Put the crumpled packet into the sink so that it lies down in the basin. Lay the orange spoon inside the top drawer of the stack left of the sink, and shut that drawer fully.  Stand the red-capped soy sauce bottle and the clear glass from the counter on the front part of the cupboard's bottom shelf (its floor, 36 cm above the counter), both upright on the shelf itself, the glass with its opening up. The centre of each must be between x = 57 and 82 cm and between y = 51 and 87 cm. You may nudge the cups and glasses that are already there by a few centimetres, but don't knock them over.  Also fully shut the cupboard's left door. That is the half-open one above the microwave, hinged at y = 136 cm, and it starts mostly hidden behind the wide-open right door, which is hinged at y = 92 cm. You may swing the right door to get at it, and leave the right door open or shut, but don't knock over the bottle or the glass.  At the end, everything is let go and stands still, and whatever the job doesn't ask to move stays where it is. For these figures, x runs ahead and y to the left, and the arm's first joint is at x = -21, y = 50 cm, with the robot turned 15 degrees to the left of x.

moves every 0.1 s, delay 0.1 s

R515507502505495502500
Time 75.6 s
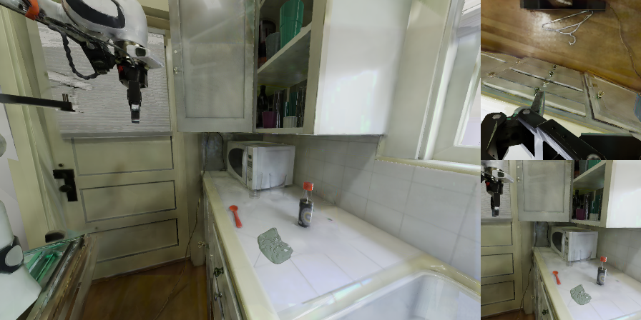C511 R419496376498600491447507584090e341435294

R529514505509489504500
R553525508517482505500
R569533510522477506500
R578539512525477504500
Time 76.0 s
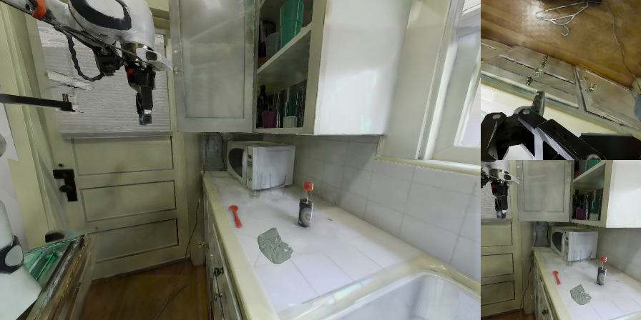C511 R432501377497600503436496577090e346433294

R580542514525478502500
R580542516523482498500
R580542517521485495500
R581541517517491492486
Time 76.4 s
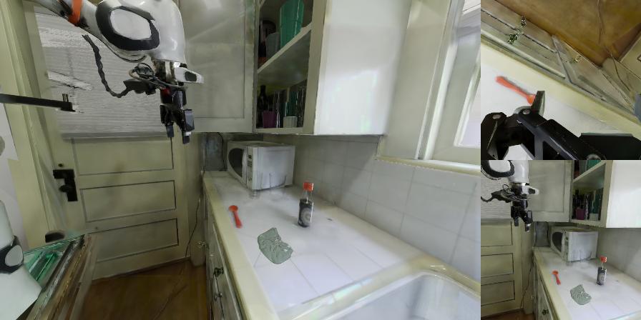C511 R454512378496597524424481562090e358429297

R583541515514495490486
R585542514509501489489
R587541513506506488500
R590540513503513488500
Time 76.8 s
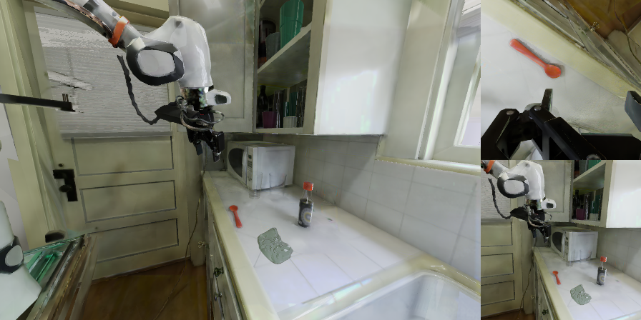C511 R477525380505593537421481558076e373426305

R592541512501519488500
R593541511500529489500
R593541509501536490500
R587537508504543491500
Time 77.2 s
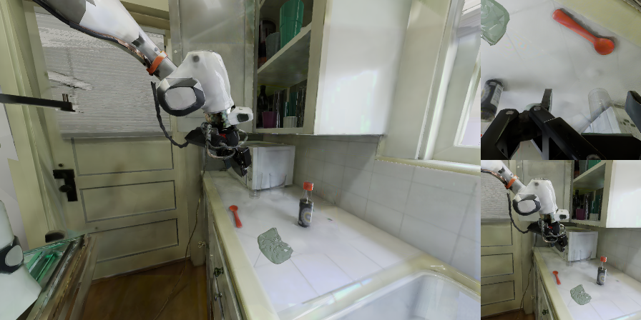C511 R502537380524591534434490574076e389427320

R581533508506546490500
R576527507508546486500
R573523505509544481500
R567517502504535473500
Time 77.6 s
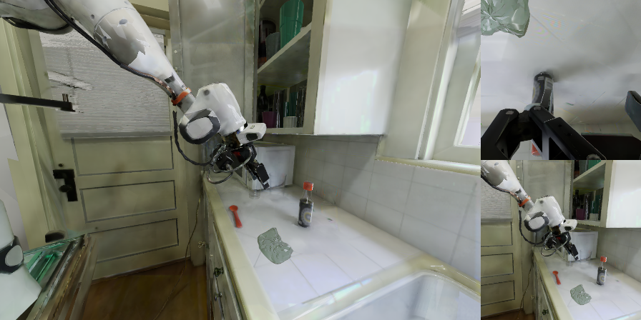C511 R526548380551584520478490597076e404436339

R562513501498528466500
R550508502494518469500
R540503505492511472500
R529498506494506481500
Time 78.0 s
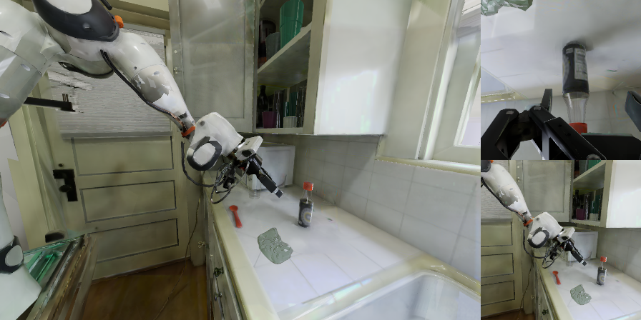C511 R538553378572569505498495600076e408447358

R522494503496504488500
R516491501499502493500
R511489500500502496500
R508490500501501498500
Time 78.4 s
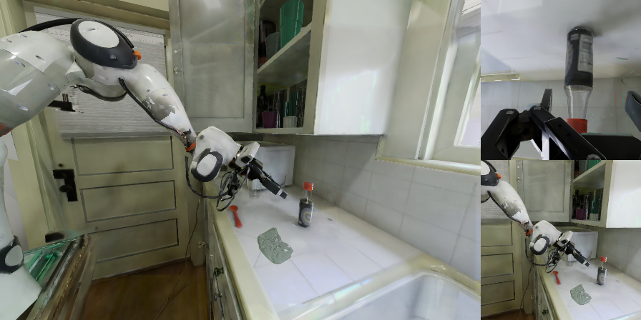C511 R542554379580560499500501600076e407457369

R506492501
R503495502
R501498502
hold
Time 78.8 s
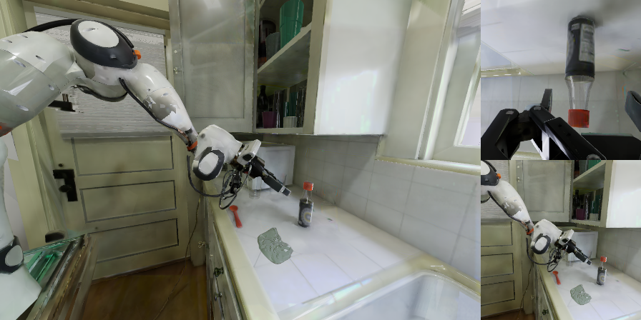C511 R544552379581559499501500600076e407457369

hold
R499502500
R499502499
R499502499
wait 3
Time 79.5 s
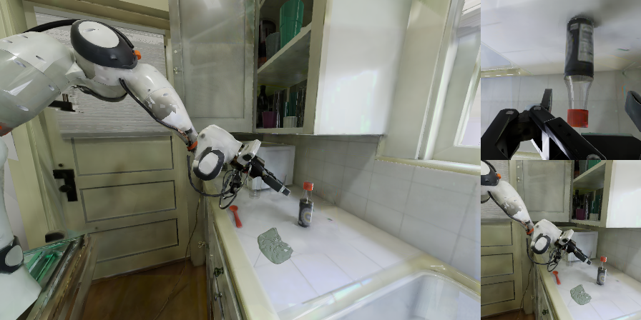C511 R544552379581559499501500600076e407457370

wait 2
R511507500
R522515500
R535523500
R545530501
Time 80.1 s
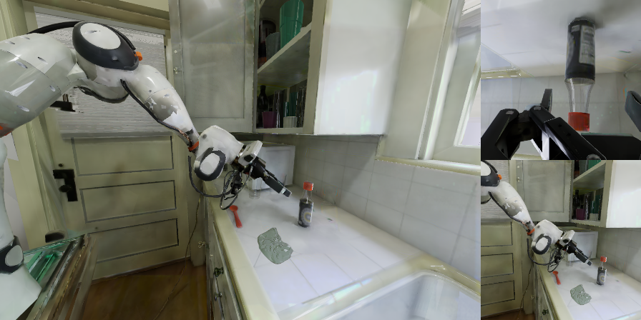C511 R546554379580560498502501600076e409459370

R548532502
R548532503
R540527505
R532522507
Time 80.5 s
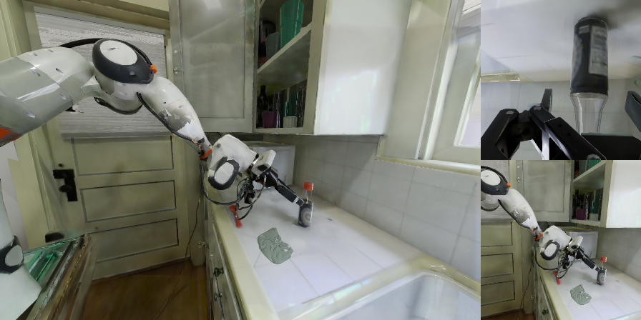C511 R558562377580560497502502600076e418468370

R523515508
R517511508
R511507507
R508505505
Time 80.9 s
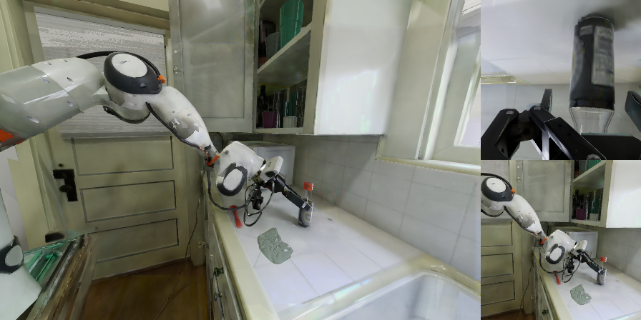C511 R562566378581559497502503600076e422473371

R506504503
R505503503
R505503502
R504504502
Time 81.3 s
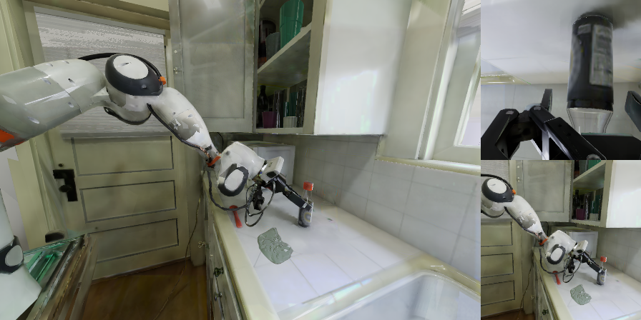C511 R563566378581559497502502600076e423474371

R504503501
R503501501
hold
R499499502
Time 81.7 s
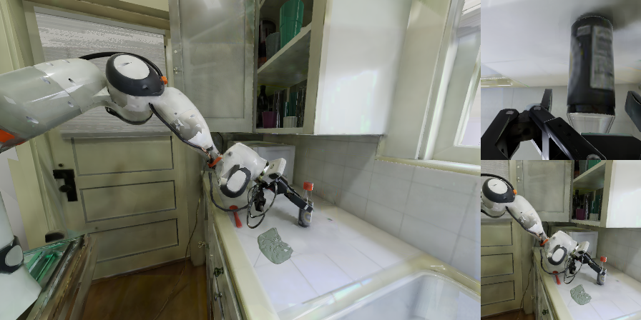C511 R564567378580560498502501600076e424474369

R498499502
R498499501
R499499500
R499498499
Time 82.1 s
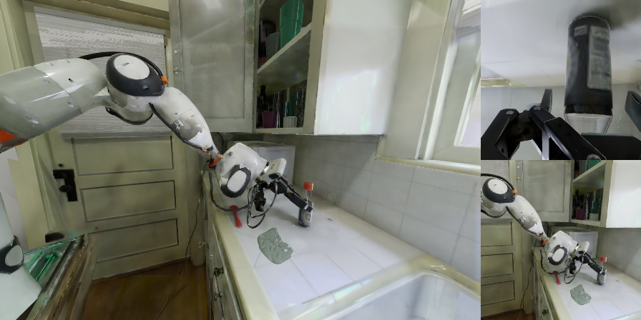C511 R564567379580560499501500600076e425474369

R499498499
R499498499
R499498499
R499499499
hold
R498500499
R498500499500500500460
R499500499500501500460
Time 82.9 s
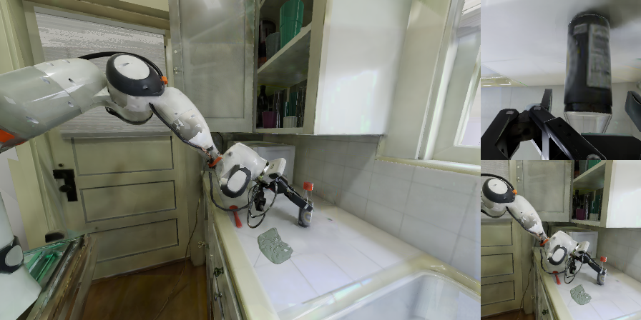C511 R565567379581559499501500600075e425474369

R498500499500501500460
R498500499500501500460
R498500499500501500460
R498500499500501500460
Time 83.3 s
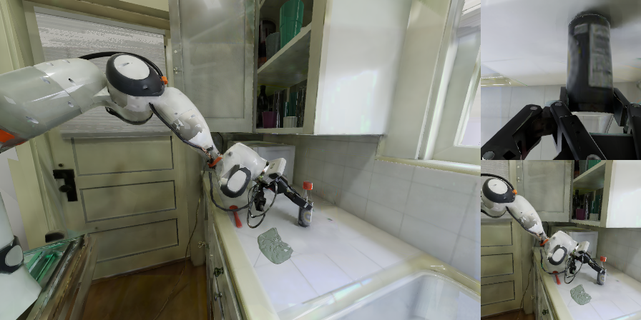C511 R565567379581559499501500600045e425474369

R498498499500500500460
R499496499500500500460
R494485499
R489473500500499501490
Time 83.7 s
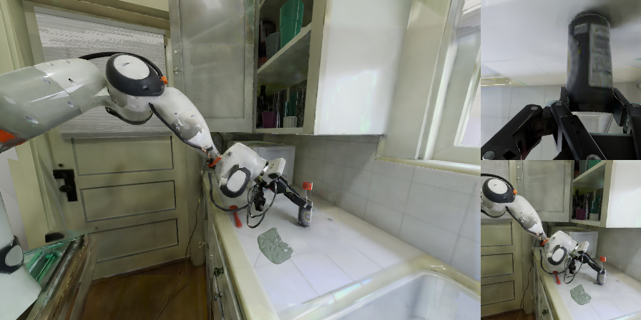C511 R564567379581559499501500600045e424473369

R472458507500494502490
R458444515500489504490
R444434524499482505490
R435428530499478506490
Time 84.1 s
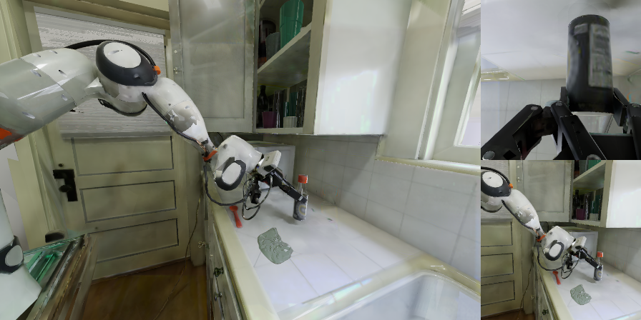C511 R559559382580560502497500600045e420465367

R432424535500476506490
R431422538501474505490
R434421539500474505490
R438420538500474505490
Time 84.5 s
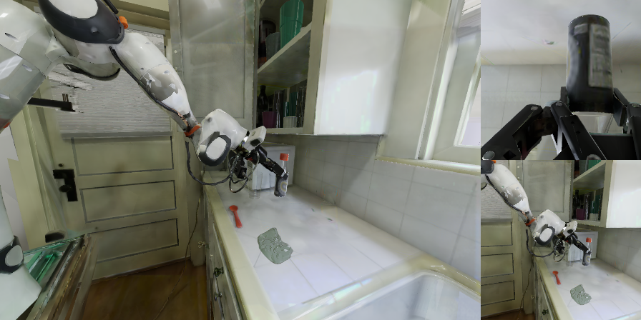C511 R540538395574564521474498597045e408443352

R444417535499475504490
R448414534498475503490
R454410530498475501490
R458408529498476499490
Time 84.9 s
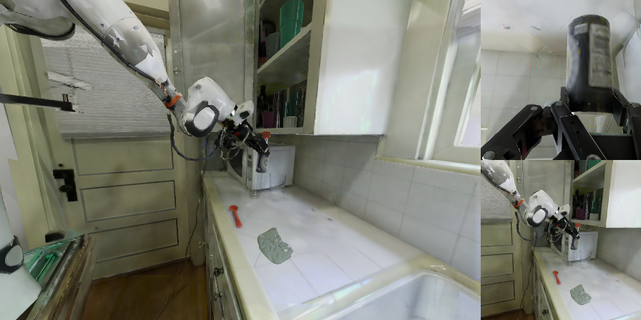C511 R527520407565567535455496589045e398432337

R463405528499478497490
R468404527500480495490
R476401527501483494490
R481399527502484493490
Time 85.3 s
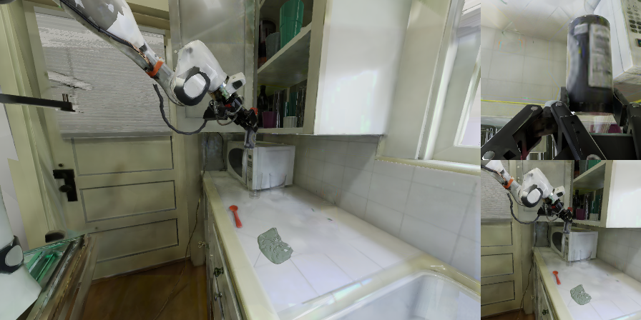C511 R513493417557566550437496577045e388427322

R489398526502487493490
R494397526502489493490
R512401526501492494490
R528405526501495495490
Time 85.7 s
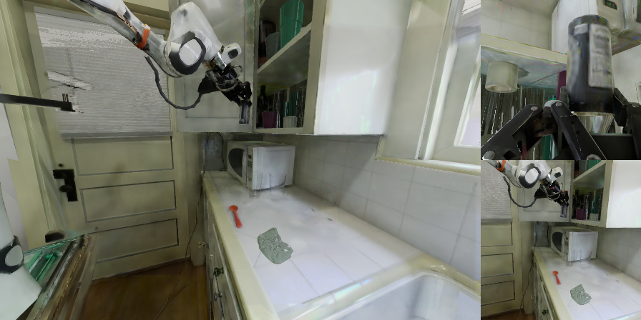C511 R509467424553562558429496570045e385426317

R554442522499497497490
R576477520499498499490
R586513521498497498490
R588533523497495497490
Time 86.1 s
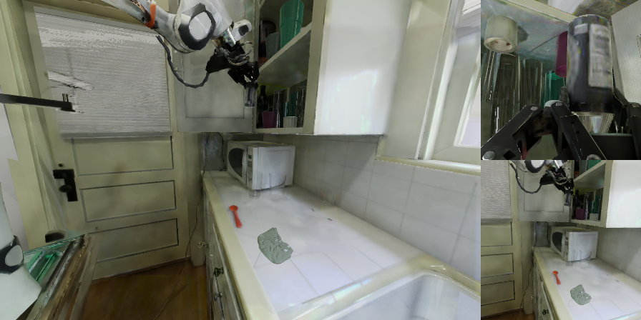C511 R519456426551562560428493569045e389427322

R576533526498493495490
R563525528499491494490
R552514529501489492490
R545507530502488492490
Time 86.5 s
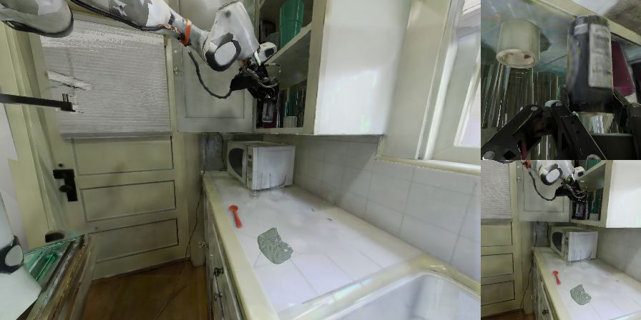C511 R537471429549564560425495566045e401433338

R538504527502490492490
R534504523502492493490
R526500518502494495490
R519498513502495496490
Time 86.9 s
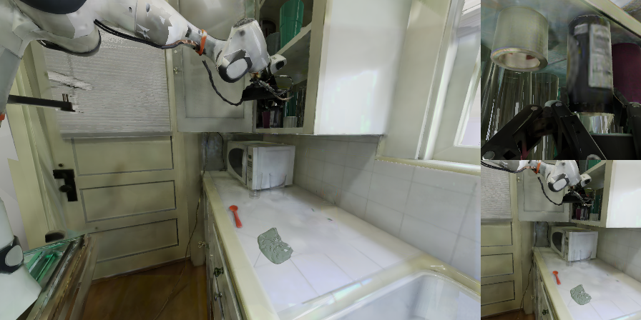C511 R546477434547561563421498561045e409439344

R514499509501496497490
R511500507501496497490
R510500506501497497490
R510500506501497498490
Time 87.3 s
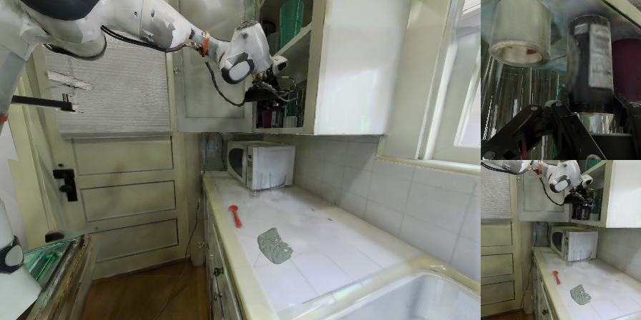C511 R547477436547560564420499560045e410440345

R510500506501497498490
R510500506501497498490
R510500506501497498490
R509500505500498498490
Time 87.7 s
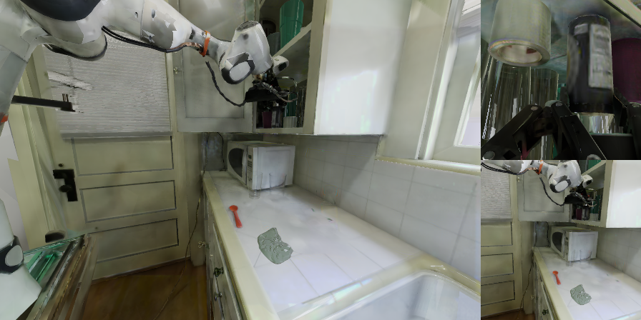C511 R548477436547560565419499559045e411441345

R507500504
R504500502
hold
hold
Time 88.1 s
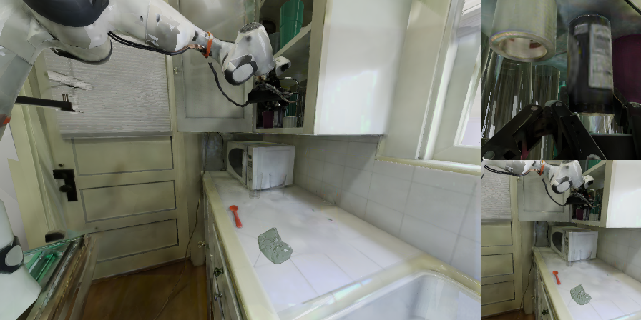C511 R550477437547559566418500558045e413442346

hold
R498501499
R498501499
R498501499
R498501499
R498501499
R498501499
R498501499
R498501499500500500517
R499501499500500500517
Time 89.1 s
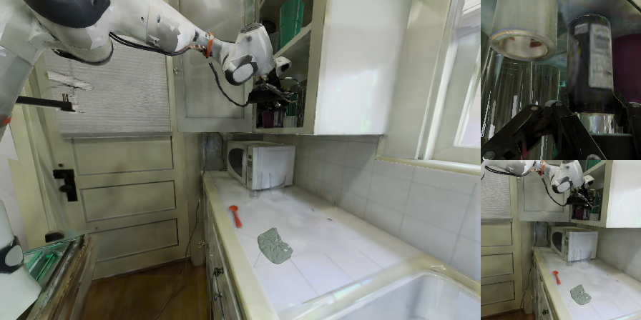C511 R550477437547559566418500558045e413443346

R492497489500500500517
R485494479500500500516
R476489468501502502509
R469485460502504504500
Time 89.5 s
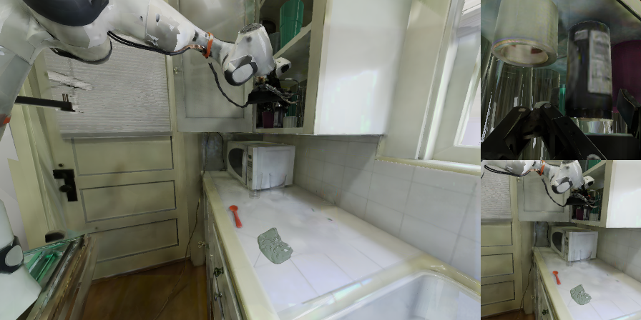C511 R549478435546560566418500558062e411441344

R459492459504511512500
R452502461506518519500
R447517468506523524500
R446527474505526525500
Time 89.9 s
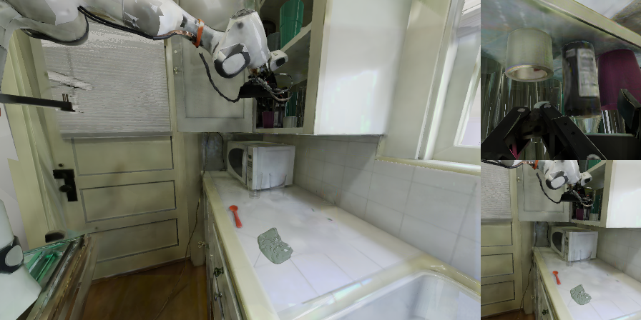C511 R541477426544563564424488564062e405435338

R449539480503527523500
R453546483501528521500
R460558489498525514528
R467566495495521508528
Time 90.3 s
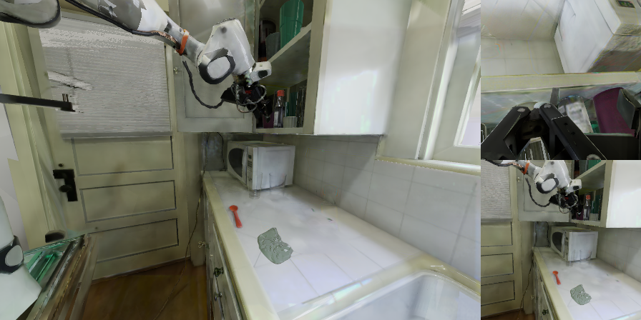C511 R527490422543572554446472580063e397431333

R477572503490509496525
R485575509486498488516
R494571513483486481507
R500567515482478477500
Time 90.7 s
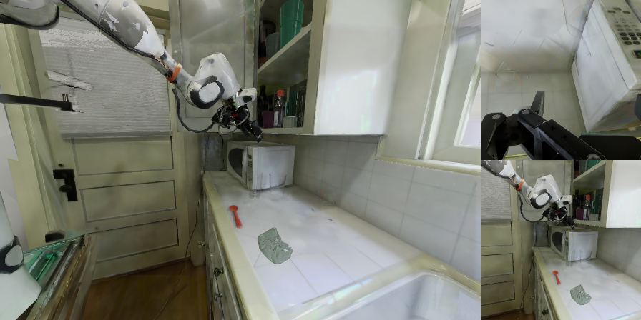C511 R519514423546578542451483585090e397431336

R502558514483473475500
R503552511484472475500
R500542506492477480500
R496534503498483486500
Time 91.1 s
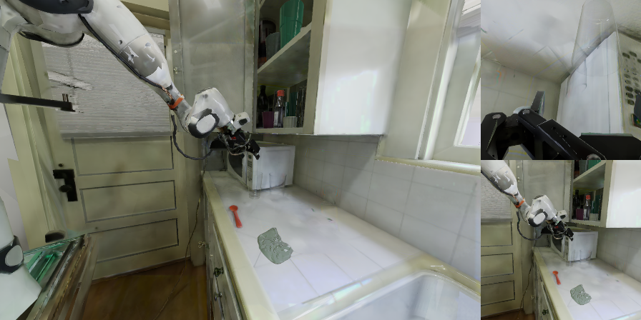C511 R517535427552575541429511570090e404436343

R493523500506490495500
R492514497511496502500
R494504496513500506500
R496498497514503508500
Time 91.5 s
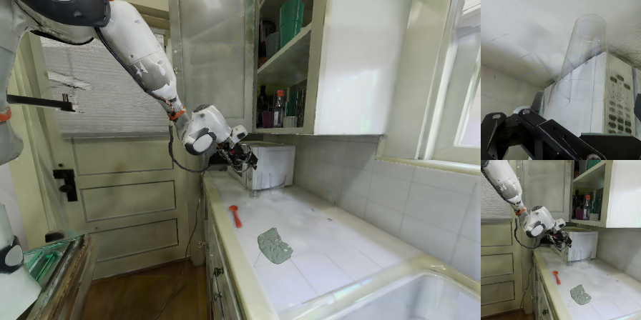C511 R513546427548573548422511562090e415440337

R499494501511503505500
R499493504508503503500
R500493506506503501500
R499493507505503500500
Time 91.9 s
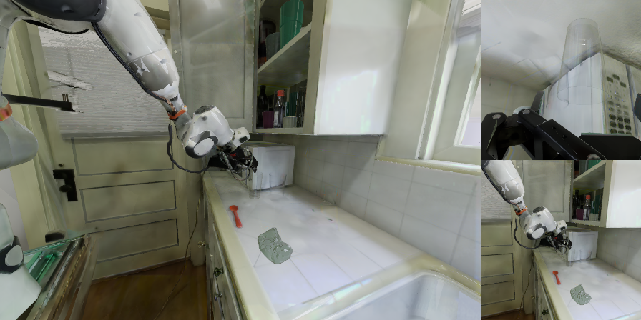C511 R512547425544572553422502563090e420441329

R500492506504502499500
R502492504504502499500
R502494502503502500500
R502497500
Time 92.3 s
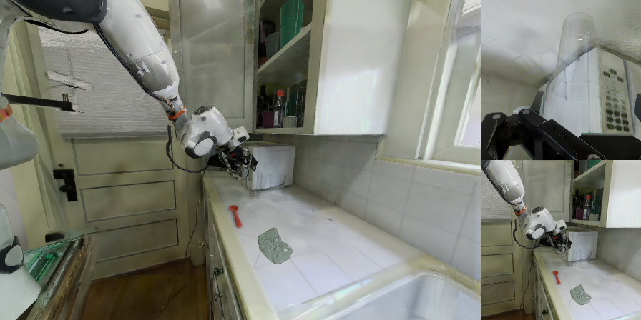C511 R512545426545570555422501563090e421441328

R501499499
hold
hold
hold
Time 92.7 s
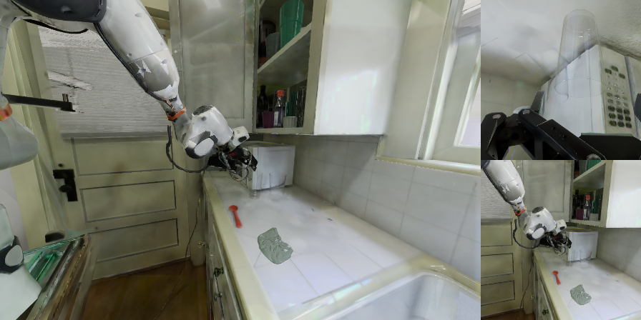C511 R512545426546570555423500564090e421441328

R506509508
R511518515
R518527524
R525533531
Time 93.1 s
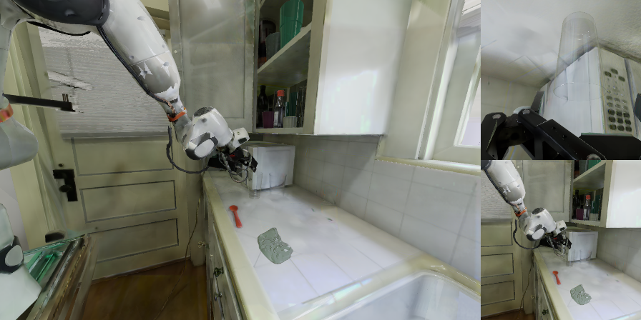C511 R513547427545570555423499564090e423443329

R528534534
R530533533
R527527528
R524521522
